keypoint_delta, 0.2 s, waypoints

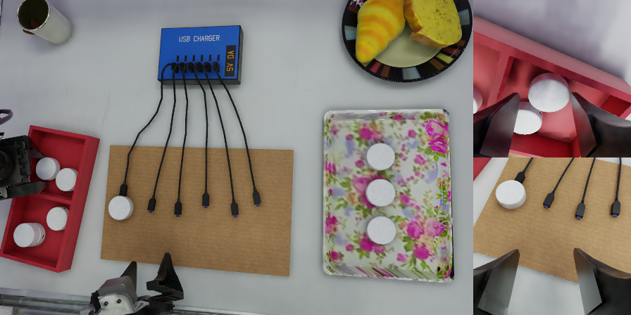R -287 634 -120, -23 38 90, 97 0 24, 65. L -557 667 56, -33 94 -8, -24 0 97, 58. Camera 705, -19 98 11, 98 19 0

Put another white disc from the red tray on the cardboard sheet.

R500500500496500499505500501 L501506506499500505501501496
